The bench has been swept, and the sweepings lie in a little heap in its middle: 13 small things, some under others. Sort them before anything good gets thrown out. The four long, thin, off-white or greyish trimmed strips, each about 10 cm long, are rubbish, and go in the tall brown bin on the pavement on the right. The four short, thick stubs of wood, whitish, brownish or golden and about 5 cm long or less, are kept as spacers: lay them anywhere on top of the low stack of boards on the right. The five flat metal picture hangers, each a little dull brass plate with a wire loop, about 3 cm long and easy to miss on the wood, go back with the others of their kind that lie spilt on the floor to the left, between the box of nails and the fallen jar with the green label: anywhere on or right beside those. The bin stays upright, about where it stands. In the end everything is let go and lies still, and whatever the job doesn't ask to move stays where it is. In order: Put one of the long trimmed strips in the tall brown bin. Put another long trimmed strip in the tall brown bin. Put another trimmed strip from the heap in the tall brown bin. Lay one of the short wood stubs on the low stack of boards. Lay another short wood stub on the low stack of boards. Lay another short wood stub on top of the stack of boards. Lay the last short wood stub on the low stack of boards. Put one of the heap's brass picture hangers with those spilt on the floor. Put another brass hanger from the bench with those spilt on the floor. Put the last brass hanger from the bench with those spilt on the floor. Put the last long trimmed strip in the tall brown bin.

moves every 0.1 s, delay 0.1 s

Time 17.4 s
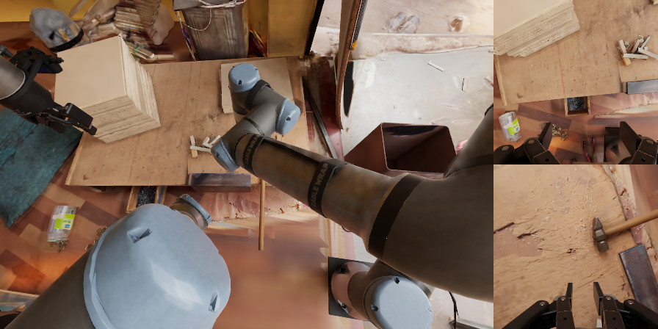C568 R489680340499600495460495408031 L383618320500600499599500489088

R407516509504506499500
R421514508503505499500
R442510506502504499500
R457508504502503499500
R473505502
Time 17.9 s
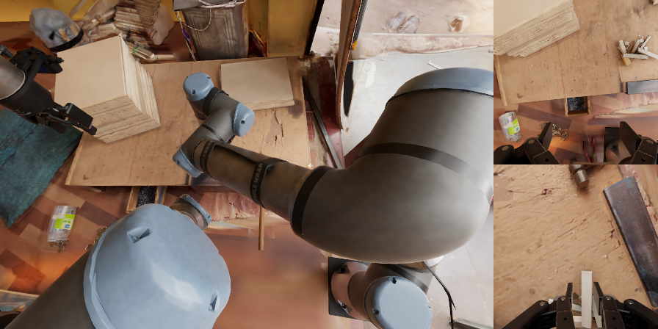C568 R461684343500600499454499411031 L383618320500600499599500489088

R484503501
R491502501
R495501500
R497500500
hold
